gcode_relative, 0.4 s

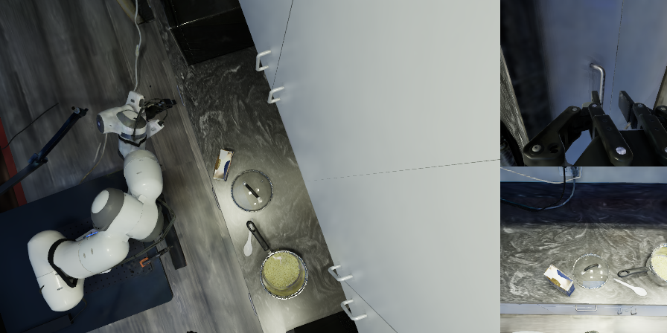R 478 480 -81, 69 14 -71, -72 3 -69, 30. Camera 662 19 1404, 2 6 -100, 93 -36 0

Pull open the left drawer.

G91 G1 X0.7 Y1.1 Z1.2 A0.1 B-0.3 C0.1 S30.0
